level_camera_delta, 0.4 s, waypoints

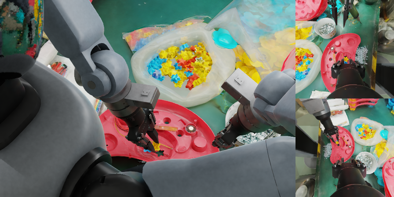R 164 999 554, -25 94 23, 64 -2 76, 33. L 17 1082 582, 35 93 -6, -34 7 -94, 24. Camera 1126, 0 83 56, 100 0 0

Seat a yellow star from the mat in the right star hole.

R500500500500500500501 L509505495500499501496
